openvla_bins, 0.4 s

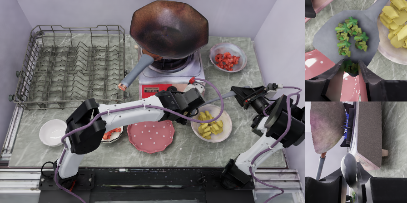R 342 -52 997, -49 -75 44, 12 44 89, 13. L 109 52 945, 29 -5 96, 84 50 -22, 24. Camera 956, 4 -48 -87

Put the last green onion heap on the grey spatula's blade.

128 128 128 128 128 128 0 134 127 133 128 128 128 14
